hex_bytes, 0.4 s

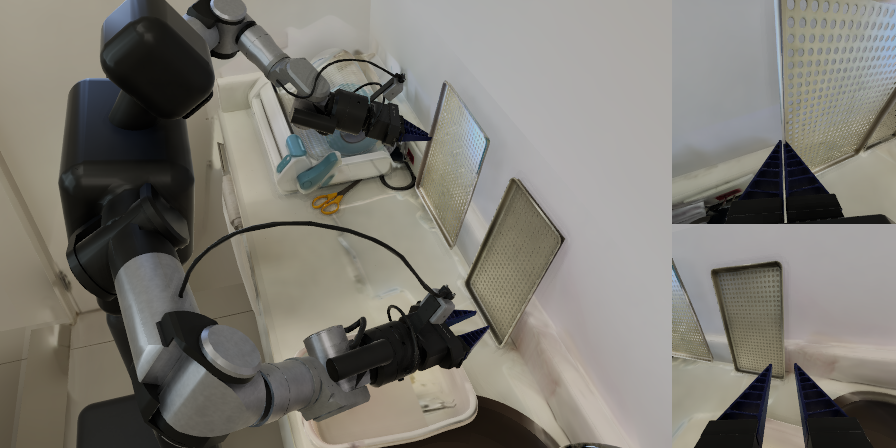R 244 838 632, 86 12 49, 49 4 -87, 33. L 207 800 1121, 96 27 -3, -3 -2 -100, 5. Camera 997, 0 69 72, 100 0 0

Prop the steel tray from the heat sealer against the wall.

800800800800800800AD27A67F684D80E7F97EBFFF
